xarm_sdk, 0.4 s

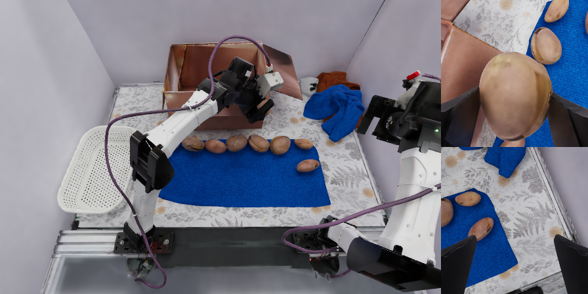R 246 -410 308, 69 -28 -67, -39 -92 -1, 84. L 398 -95 234, 34 -71 -61, -93 -34 -12, 69. Camera -126 23 852, 51 2 -86, 0 -100 -2
right.set_servo_cartesian([246.2, -410.5, 308.5, -179.3, -47.9, -23.3])
right.set_gripper_position(772)
left.set_servo_cartesian([398.0, -95.5, 233.8, -169.1, -51.3, -78.7])
left.set_gripper_position(634)

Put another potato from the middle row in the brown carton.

right.set_servo_cartesian([246.2, -410.4, 308.4, -179.2, -48.0, -23.4])
right.set_gripper_position(775)
left.set_servo_cartesian([416.2, -82.6, 290.2, -161.9, -58.7, -81.7])
left.set_gripper_position(258)
